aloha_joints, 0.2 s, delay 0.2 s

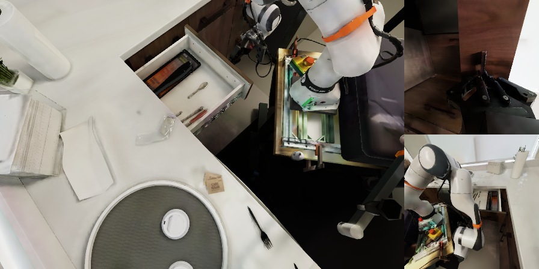R joints -13 57 -37 -130 93 74 -91, 370 -134 -120, 60 76 -25, 17 19 97, 13. Camera 405 522 737, 4 -29 -96, -99 -15 0
[-0.233, 1.002, -0.651, -2.273, 1.620, 1.283, -1.580, 0.15]

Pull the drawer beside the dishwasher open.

[-0.237, 0.997, -0.652, -2.277, 1.619, 1.279, -1.589, 0.00]
